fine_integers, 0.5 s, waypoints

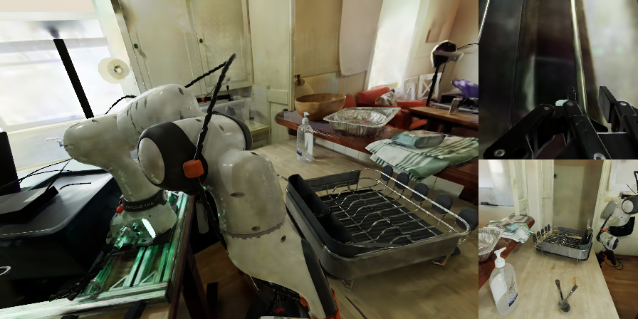R 414 -166 -115, 30 91 -27, 43 12 90, 30. Camera 286 -556 514, 5 90 -43, 99 -10 -11
41385,-16565,-11483,-8457,-23286,-18783,3003

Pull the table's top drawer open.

41202,-15579,-12073,-8480,-23679,-18465,3002
